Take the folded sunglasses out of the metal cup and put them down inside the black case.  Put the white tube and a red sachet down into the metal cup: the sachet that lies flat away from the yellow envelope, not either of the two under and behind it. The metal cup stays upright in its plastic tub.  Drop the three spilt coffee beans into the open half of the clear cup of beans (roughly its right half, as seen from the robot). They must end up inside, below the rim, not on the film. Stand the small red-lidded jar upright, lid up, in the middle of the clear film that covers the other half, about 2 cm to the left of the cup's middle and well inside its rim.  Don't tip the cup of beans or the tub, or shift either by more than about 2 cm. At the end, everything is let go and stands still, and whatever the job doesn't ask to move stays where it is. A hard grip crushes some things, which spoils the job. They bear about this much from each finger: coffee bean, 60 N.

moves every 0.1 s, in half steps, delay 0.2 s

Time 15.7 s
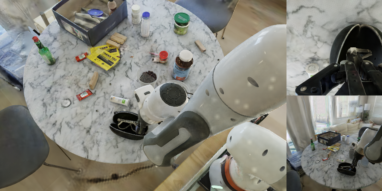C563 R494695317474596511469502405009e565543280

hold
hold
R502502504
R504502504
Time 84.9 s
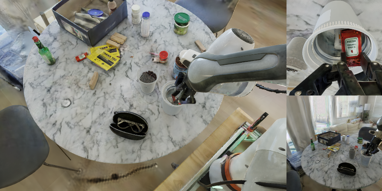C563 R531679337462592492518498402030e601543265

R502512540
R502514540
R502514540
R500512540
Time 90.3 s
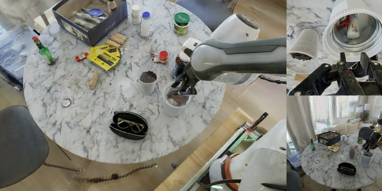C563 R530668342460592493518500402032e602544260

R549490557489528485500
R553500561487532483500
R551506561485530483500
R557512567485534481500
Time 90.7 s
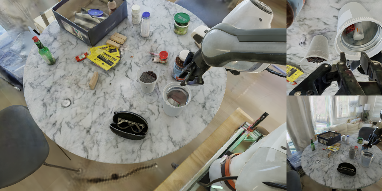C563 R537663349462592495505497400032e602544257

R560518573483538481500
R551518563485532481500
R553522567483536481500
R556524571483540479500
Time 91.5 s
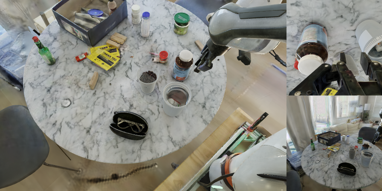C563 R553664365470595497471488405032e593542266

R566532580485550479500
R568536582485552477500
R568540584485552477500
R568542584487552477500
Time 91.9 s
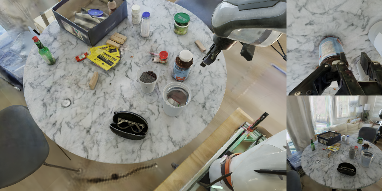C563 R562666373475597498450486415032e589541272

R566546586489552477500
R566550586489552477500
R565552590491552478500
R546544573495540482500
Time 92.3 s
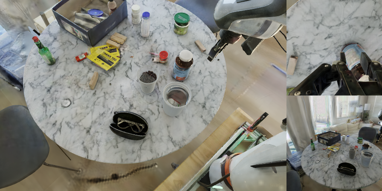C563 R573669382482598498429486431032e584542282

R544548574497538482500
R544552576497540484500
R536546570499534486500
R540554574499536486500
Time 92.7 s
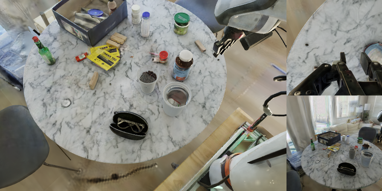C563 R582674390489599498416489447032e579544291

R542560578501538486500
R530554568501532488500
R534564570501532488500
R534572572501532488500
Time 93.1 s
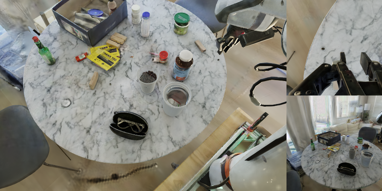C563 R589678396493600499408493462032e576548299

R525562561501526490500
R523570559501522490500
R519578557501520490500
R509584551502514492500
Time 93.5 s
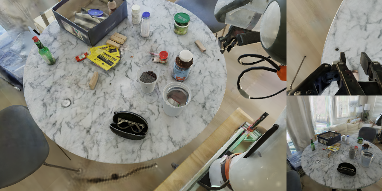C563 R596684402496600499403496475032e573552308

R502588542502510494500
R492576536502506496500
R488568529
R485560527
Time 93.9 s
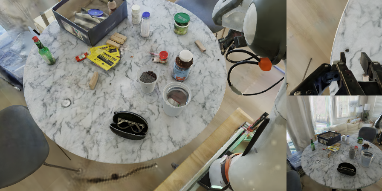C563 R599692405499600499402499481032e570557315

R485554525
R485548525
R485546523
R485544523
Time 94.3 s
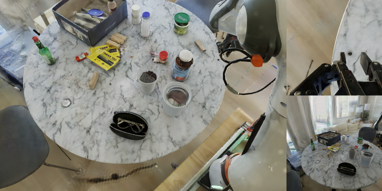C563 R600698406500600498401499483032e569560319

R483544523
R483546523
R483544521
R485538521
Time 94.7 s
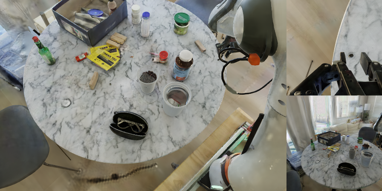C563 R600701406500600498401499483032e569562320

R485532521
R485528521
R483526521
R483526521
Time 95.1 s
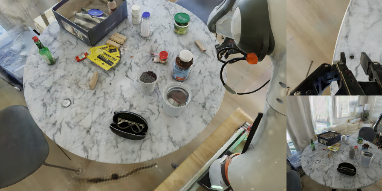C563 R600703406500600498401499483032e569563322

R485526517
R491520512
R498510506
hold
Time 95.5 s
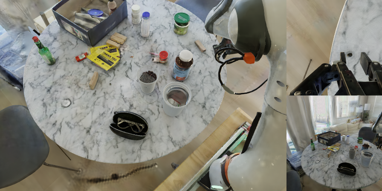C563 R598705408500600500402500482032e568564323

R502494500
R500492500
R500494498
R498494496
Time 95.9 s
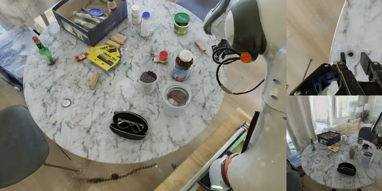C563 R598707409500600500402500482032e567566324

R498496494
R498496494
R498496494
R498496494
R498496494
R498496494
R498496494
R498496494
R498498494
R498498494
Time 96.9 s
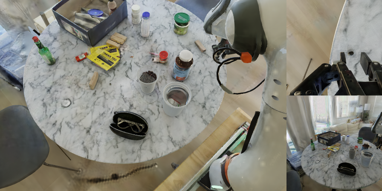C563 R598706409500600500402500482032e567566324

hold
hold
hold
hold
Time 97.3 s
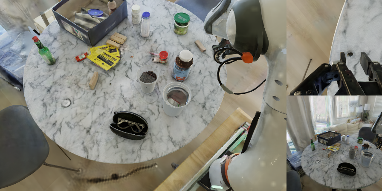C563 R598706409500600500402500482032e568565324

hold
R500508502
R502516504
R502520504
R502524504
R502526506
R502528508
R502528508
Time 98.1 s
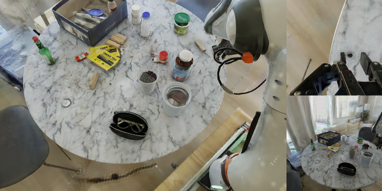C563 R598706408499600500402499482032e568565324

R501526510
R503524512
R503524514
R503522514
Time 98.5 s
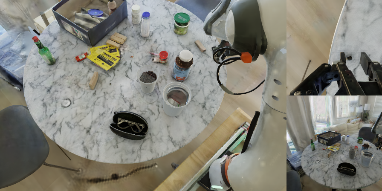C563 R597708407499600499402499482032e567566324

R503522514
R505522516
R505522516
R505522516
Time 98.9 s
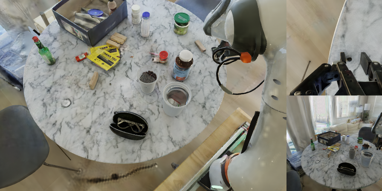C563 R597708407499600499402499482032e567566325

R505522516
R505520516
R505514516
R503508512
R504506506
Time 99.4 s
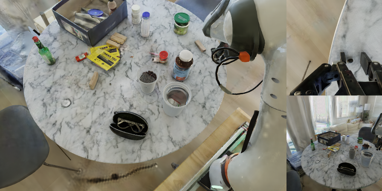C563 R597710408499600499402499482032e567567326

R502506502
R500500500
hold
hold
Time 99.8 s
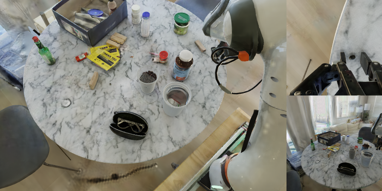C563 R598710410500600500402500482032e567568327

hold
hold
R500498498
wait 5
R500498498500500500468
R500498498500500500468
R498498496498500500471
R498498496498500500481
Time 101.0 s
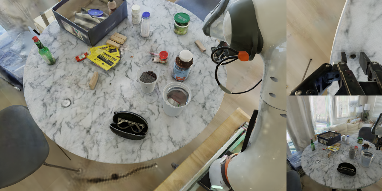C563 R598710410500600500402500482024e567568327

R496498496498498500490
R496498496498498500491
R496498496498500500491
R496498496
R496498496
R496498496
R496498496
R496498496
R496498496
R496498496
R496498496
R496498496
R496498496
R496498496
R496498496
R496498496
R496498496
R496498496
R498498496
R498498496
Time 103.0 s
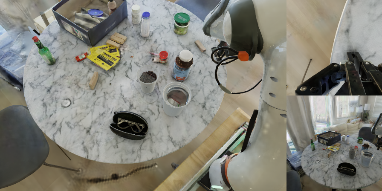C563 R598710410500600500402500482010e567568327

hold
hold
hold
hold
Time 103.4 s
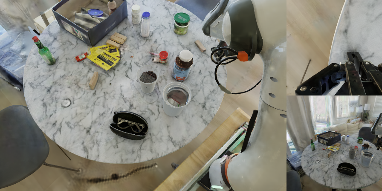C563 R597710410500600500402500482010e567568327

hold
R504476498
R504452500
R498414500
R488380499502502502491
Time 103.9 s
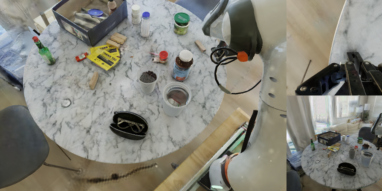C563 R598710409500600499402500482010e567568326

R464358492502508504491
R445350481502512506491
R420360468502516506491
R402372455502518508491
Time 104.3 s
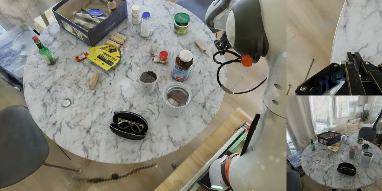C563 R597696410502600498401502484010e566562320

R387390446500520508491
R381402442500522508491
R387420446500520508491
R396434450500520508491
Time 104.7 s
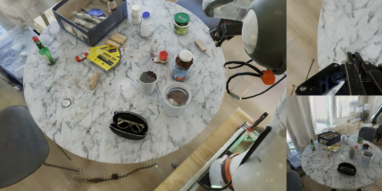C563 R584678406501600497400501493010e567553307

R408446453500518506491
R414454455500518506491
R412458457502516506491
R410460459502516506491
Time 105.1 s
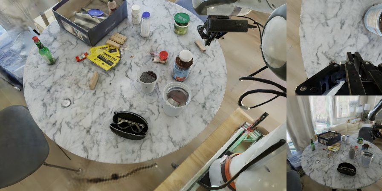C563 R569669400500600495400500503010e569548298

R406462457500516506491
R404464457500516506491
R404466459500516506491
R404472459500514506491
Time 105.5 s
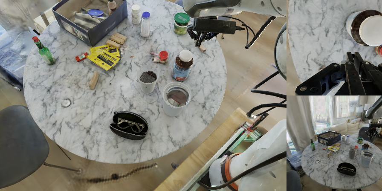C563 R556665395499600494401499512010e570546293

R402476457500514506491
R404478457500514506491
R404484457500514506491
R404486457500514506491
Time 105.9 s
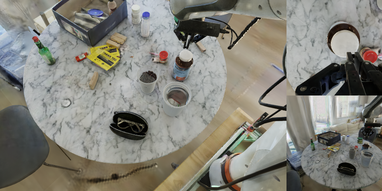C563 R542663390497600493402499520010e571545290

R414490459500512506491
R412496459500512506491
R410502457500512506491
R428502466500510508491
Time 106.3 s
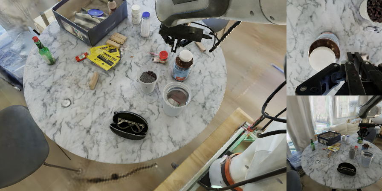C563 R529663384497600492404499526010e569544288

R430512468502508508491
R429520472502508508491
R443518483502508508491
R445528485502506508491
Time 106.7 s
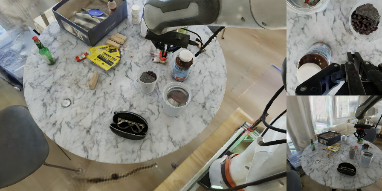C563 R520664379498600491405501530010e567544288

R448534489504506508491
R456532494504504508491
R462534494504504508491
R466532496504502508491
